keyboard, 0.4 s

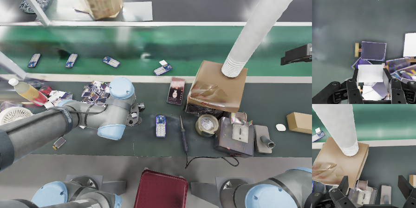R 400 340 297, 2 89 46, 100 -1 -3, 87. L -127 715 294, -4 99 11, -97 -2 -22, 45. Camera 750, -1 90 44, 100 1 0

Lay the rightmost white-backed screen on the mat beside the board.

L> d16 r9 s5 k1 q33 l1 x11
